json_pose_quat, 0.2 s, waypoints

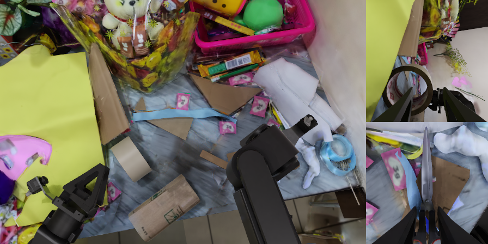R 561 -152 38, 15 -21 -97, -81 -59 0, 30. L 517 197 85, 85 -52 4, -10 -9 99, 42. Camera 420 27 642, 34 1 -94, 1 -100 -1
{"right": {"position": [0.561, -0.152, 0.038], "rotation": [0.059, 0.884, -0.450, 0.115], "gripper": 0.030}, "left": {"position": [0.517, 0.197, 0.085], "rotation": [0.606, 0.623, 0.300, 0.394], "gripper": 0.042}}

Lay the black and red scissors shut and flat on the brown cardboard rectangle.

{"right": {"position": [0.555, -0.149, 0.031], "rotation": [0.065, 0.885, -0.449, 0.105], "gripper": 0.015}, "left": {"rotation": [0.606, 0.622, 0.300, 0.394]}}
